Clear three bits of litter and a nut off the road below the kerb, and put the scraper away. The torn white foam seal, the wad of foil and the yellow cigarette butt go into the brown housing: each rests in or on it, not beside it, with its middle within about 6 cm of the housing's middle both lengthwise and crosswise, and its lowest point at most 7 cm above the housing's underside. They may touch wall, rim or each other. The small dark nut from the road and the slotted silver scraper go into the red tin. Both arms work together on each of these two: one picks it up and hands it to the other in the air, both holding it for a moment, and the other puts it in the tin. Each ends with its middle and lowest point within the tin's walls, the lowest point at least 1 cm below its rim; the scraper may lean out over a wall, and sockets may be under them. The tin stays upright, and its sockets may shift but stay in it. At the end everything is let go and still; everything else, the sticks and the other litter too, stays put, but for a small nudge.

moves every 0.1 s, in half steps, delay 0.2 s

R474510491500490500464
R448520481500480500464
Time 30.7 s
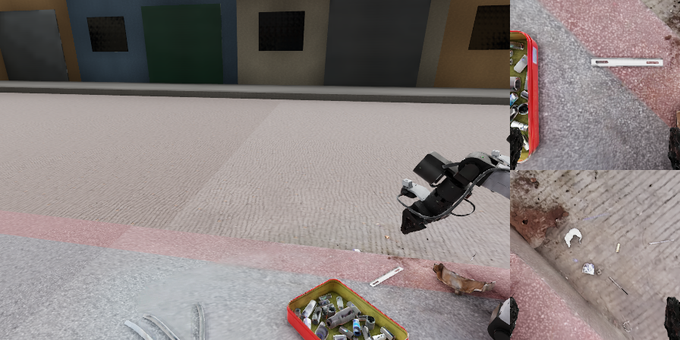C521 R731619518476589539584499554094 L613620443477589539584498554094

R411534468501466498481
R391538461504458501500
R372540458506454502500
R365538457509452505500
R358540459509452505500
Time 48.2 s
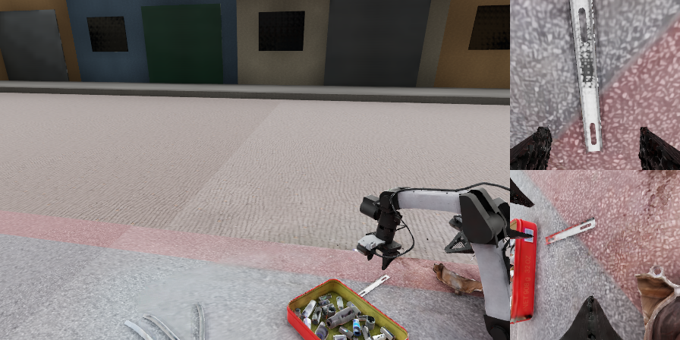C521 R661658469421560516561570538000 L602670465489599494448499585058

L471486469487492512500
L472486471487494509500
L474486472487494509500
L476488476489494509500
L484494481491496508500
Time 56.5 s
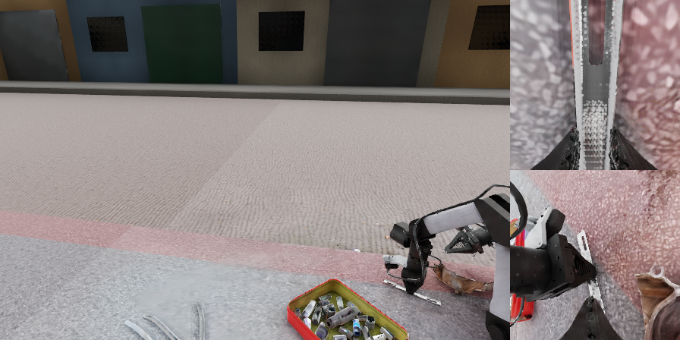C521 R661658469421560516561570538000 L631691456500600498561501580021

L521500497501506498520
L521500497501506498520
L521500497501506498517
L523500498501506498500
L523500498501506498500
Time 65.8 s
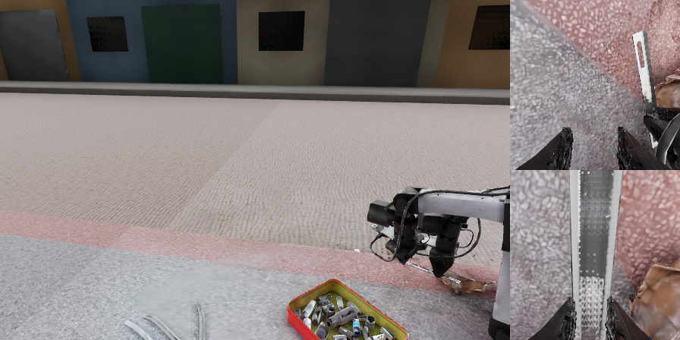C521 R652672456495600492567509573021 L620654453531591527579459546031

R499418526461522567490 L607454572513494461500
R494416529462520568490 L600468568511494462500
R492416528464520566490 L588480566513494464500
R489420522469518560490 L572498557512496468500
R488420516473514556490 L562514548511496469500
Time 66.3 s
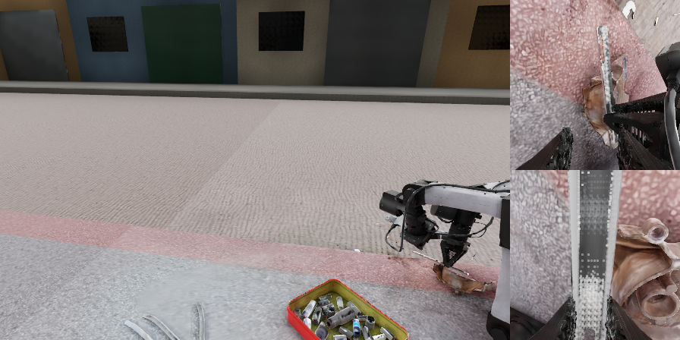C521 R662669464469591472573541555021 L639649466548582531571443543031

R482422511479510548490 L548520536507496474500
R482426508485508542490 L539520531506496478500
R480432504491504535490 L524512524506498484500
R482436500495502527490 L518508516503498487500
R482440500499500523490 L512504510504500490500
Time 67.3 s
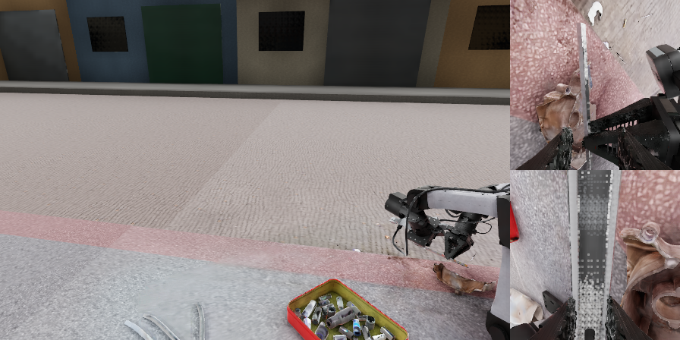C521 R663664467446575461564566538021 L649652474557574536561432541031

R493484502 L503502503
R493492502
R495492503
R495494503
R495494503
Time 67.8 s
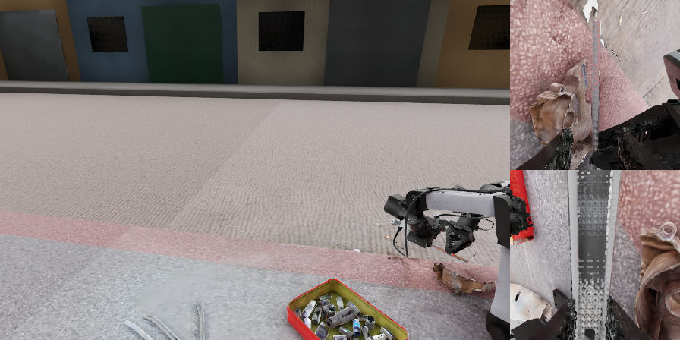C521 R662659467442572461561570538021 L650653474560572535559430541031

R496498502
hold
R500504500
R500504500
R500504500
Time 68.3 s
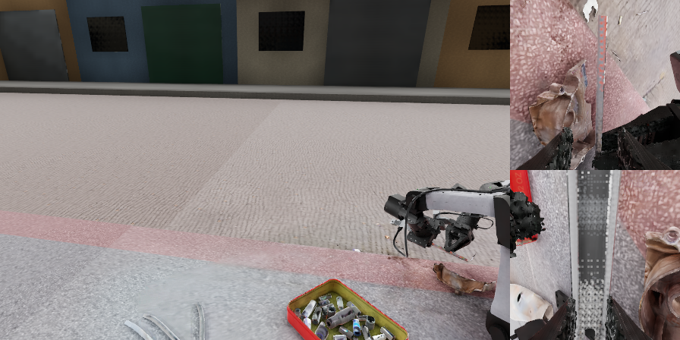C521 R662658467441571462560570538021 L650653474560572536559430541031

R500504500
R500504500
R503504500
R503504500
R503506500
R501504498
R501504498
R503504500
R502504501 L513512503
R502504501 L526524509
R503504500 L533534510
R501504498 L532540506
R500504500 L522532506498492499500
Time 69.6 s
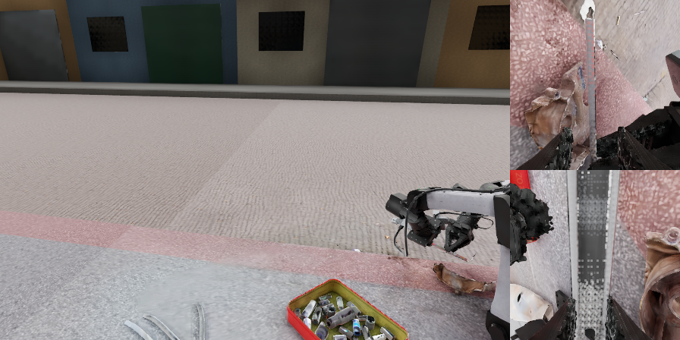C521 R662658467441571462560570538021 L653654476560572535561430538031

R502504501 L513526506500492500500
R501504498 L509520502499492502500
L507512501499494502500
L503508497497494500500
L501508493497494500500
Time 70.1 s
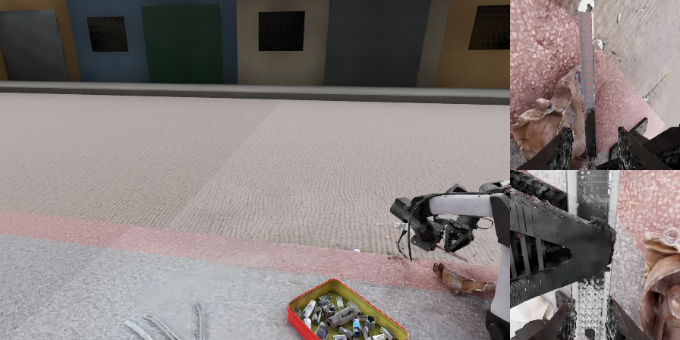C521 R661658467441571462560570538021 L657659478561571535560430538031

L499508489494494500500
L500508487494494500500
L500508487494494500500
L500508487494494500500
L501504490
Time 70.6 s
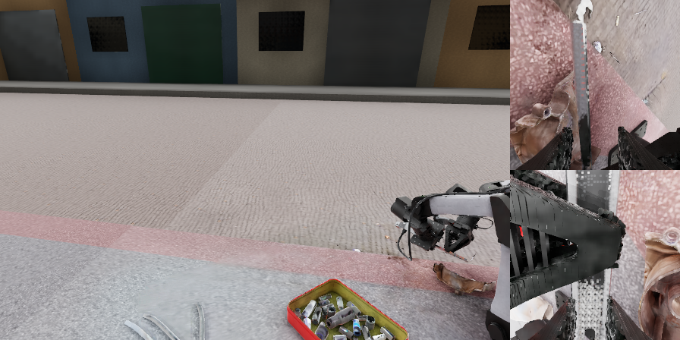C521 R661658467441571462560570538021 L658659479561571536560430538031

L500498494
L500492497
L498494499
hold
hold
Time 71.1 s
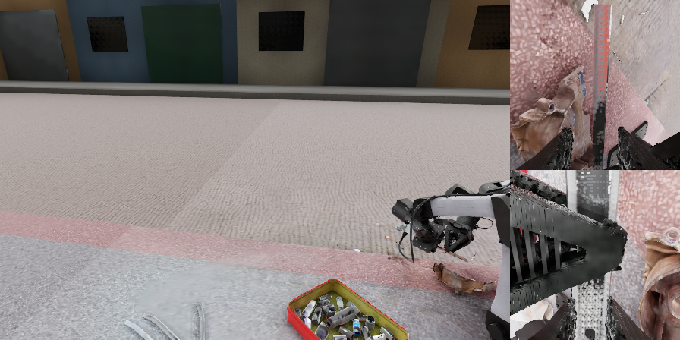C521 R661658467441571462560570538021 L658660477560572536559431541031

hold
hold
L500502500500500500469
L500502500500500500469
L500500500500500500489
hold
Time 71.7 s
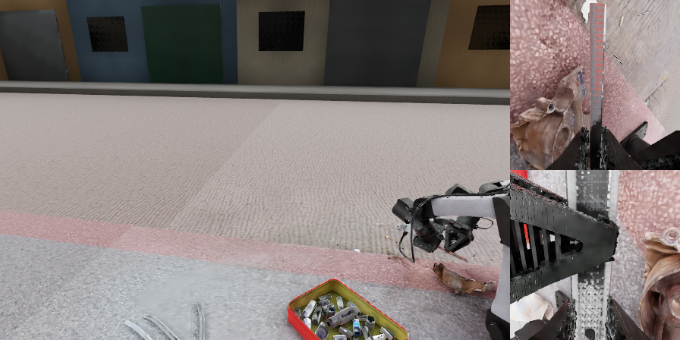C521 R662658467441571462560570538021 L658660477559572536559431541008

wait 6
R502502501501502498519
R502502501501502498519
R502502501500502500517
hold
hold
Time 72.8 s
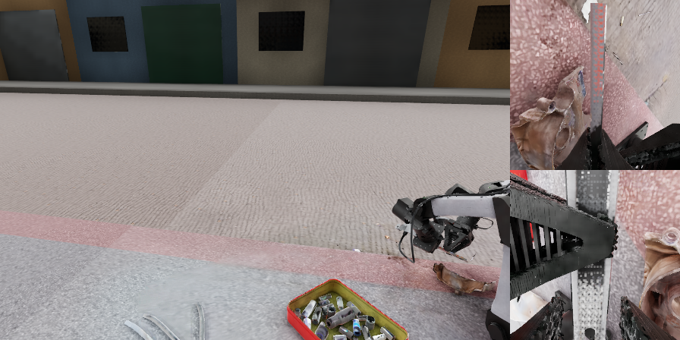C521 R662658467441571462560570538038 L658660477559572536559431541004

hold
R515478513
R533458526
R567458550508490499500 L485482490
R590458570515478497500 L470464479
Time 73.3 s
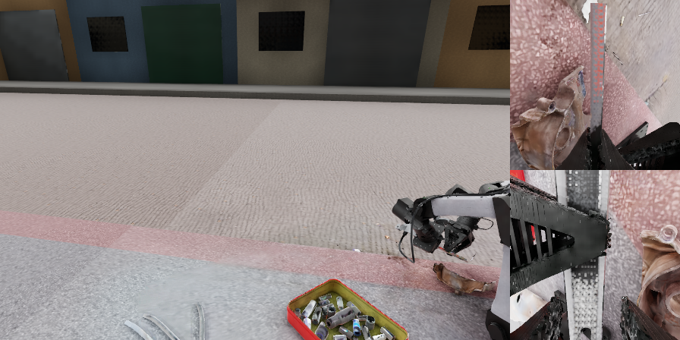C521 R663659468442572462562569537039 L658660477559572536559431541004

R610484584524464494500 L436460461498502506496
R618512581526452491500 L405456444494502513496
R625540579526444485500 L384476426487504521496
R626558580525440480500 L377500410478506523496
R628558584528438480500 L378520400470508522496
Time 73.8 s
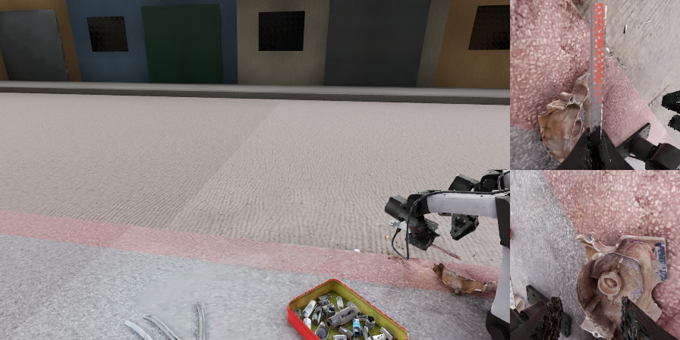C521 R679656487447578468561562550039 L646654474554574539561433542004

R628552587531436482500 L375528397468510522496
R629558583533434481500 L375526397469510523496
R628568579531434479500 L375522397470510522496
R625586563530434478500 L375520397470510522496
R621602552531434477500 L375522397469510521496
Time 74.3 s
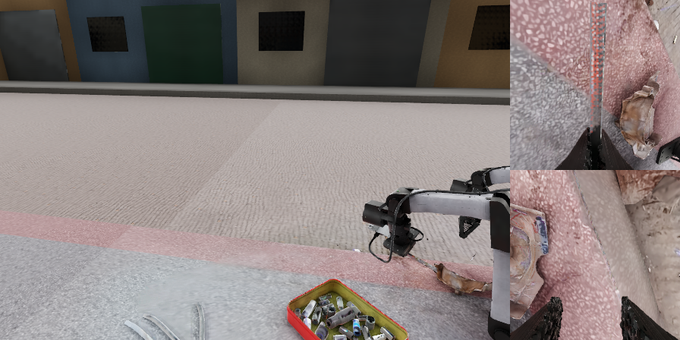C521 R703669507466590472550542576039 L619655458539587532571450550004

R616626531532436478500 L375522397469510521496
R608642522532438478500 L375522397469510521496
R598648518534442479500 L375524397467510519496
R591646526537444482500 L375524397469508518496
R580648530537446485500 L378524400469508518496
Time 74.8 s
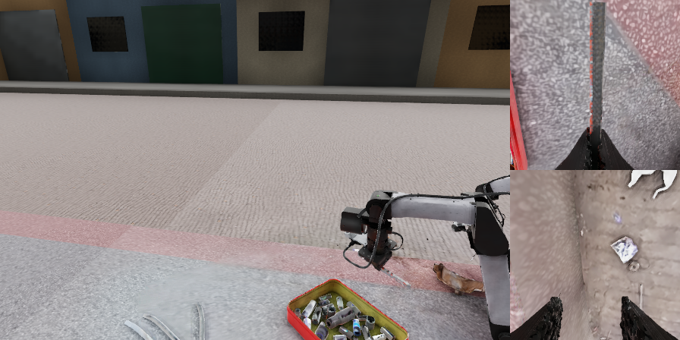C521 R725690512487597481526522594039 L591658442520596521578471556004

R573650532537448485500 L381524399470508516496
R549638535530460489500 L395524407471508512496
R531626537524474494500 L409524416472506510496
R512596542520484499500 L435524431478506504496
R505574534514490502500 L453520444480506501496
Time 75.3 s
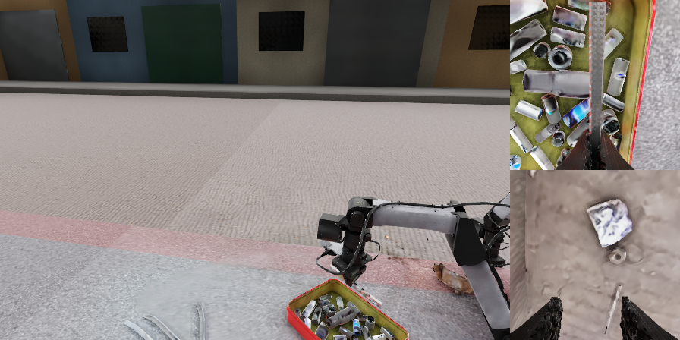C521 R739719511500600493501507600039 L564660427503600508581493558004

R504544520508494499500 L474518459484504497496
R505524510504496498500 L491516471487504494496
R507512501 L503518476489502491496
R510510495 L506518478491502489496
R509510489494496498500 L504518480491502489496
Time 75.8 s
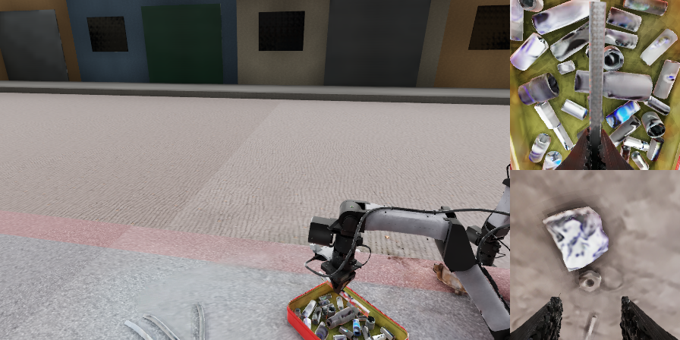C521 R739730517499600502497498600039 L556660421497600503582501558005

R510510488494496498500 L504518480491502489496
R510510488494498498500 L504516483492500491496
R508508491 L506510487495500493496
R504504493 L505502491
R501500496
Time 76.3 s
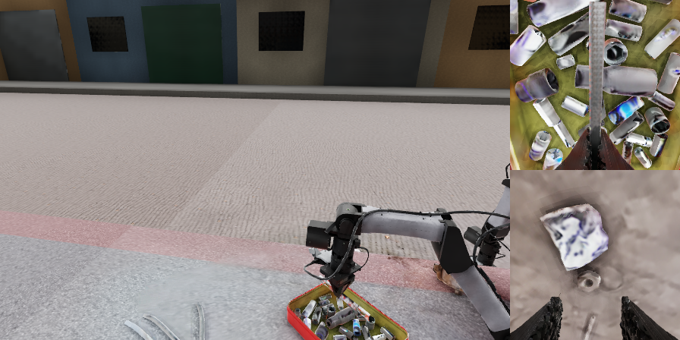C521 R740731516499600501496499600039 L556663419501600500582500557005

hold
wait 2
R503506497498492499500 L500518503
R503512497498486499500 L500538503
R504516498498482499500 L502558504
R503516503500480500500 L495562506503500505496
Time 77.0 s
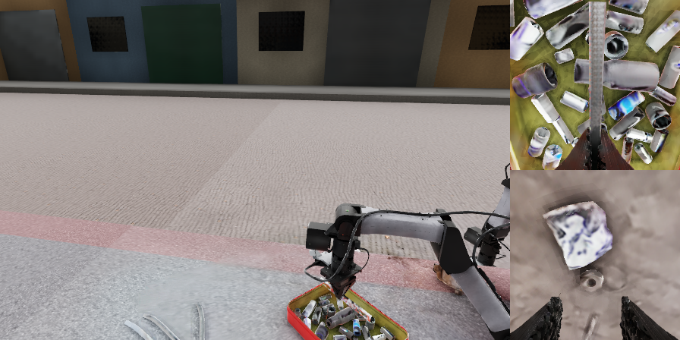C521 R740731516500600501495499600039 L557663418502600499582499557005

R501516508504484501500 L485550508504500511496
R498520514506490502500 L481540510505500515496
R498520514506494502500 L478530510504500517496
R498516514506498502500 L482524508505500515496
R496508517506498502500 L482514508505500515496
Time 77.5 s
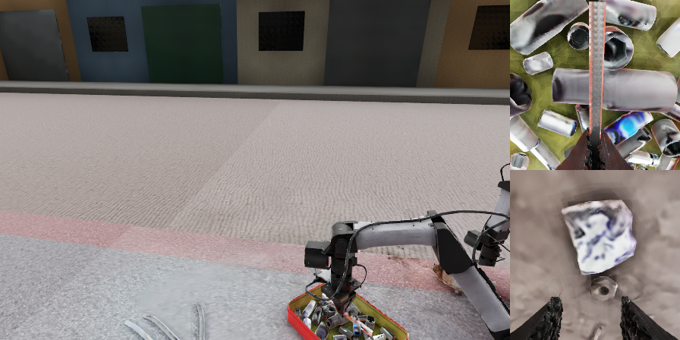C521 R742735514501600498485502599039 L559678418508600497582495557004

R494502519506500502500 L485510508504500514496
R494502516506500502500 L486502507502498513496
R494500516506500502500 L486500507504498511496
R494500516506500502500 L489500506504500511496
R495500515 L489500506502500510496
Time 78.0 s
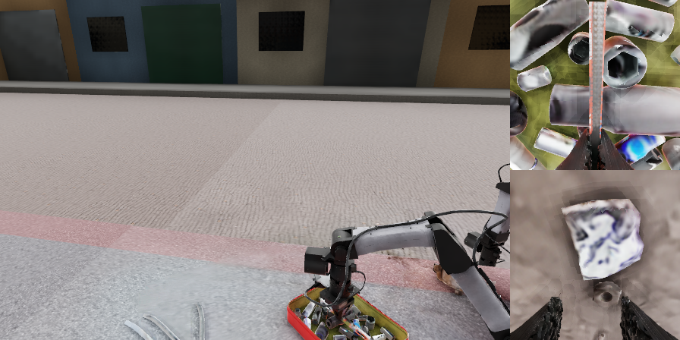C521 R742736514501600498484502599039 L559682418506600498582496557004

R495500512 L492500506502500510496
R498500509 L492500506502498510496
R498504506 L492500506502498510530
R499510502 L493500505503500508530
R500510500 L495500506503498505521
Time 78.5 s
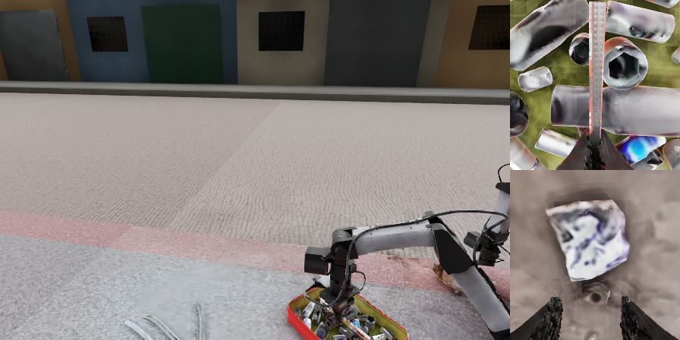C521 R741737515500600500484500599039 L558682418505600497582498557009

R500510500 L502500507
R500504503 L503478508
L505456507
L516426512503502500500
L527396515503504500500
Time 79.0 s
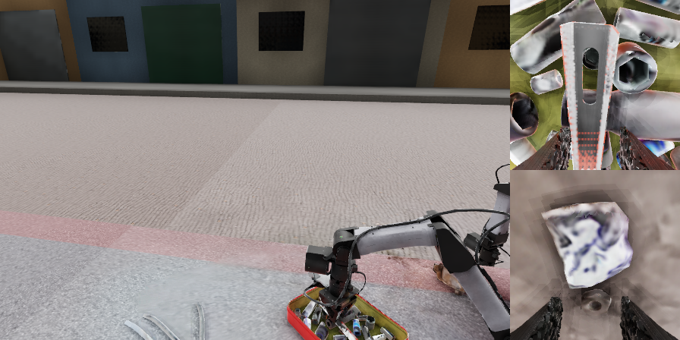C521 R741738515500600500484500599039 L557682418501600497582500557033

L543386521503506500500
L556386527503510500500
L560406525501510498500
L554424520501508496500
L538448511501504496500
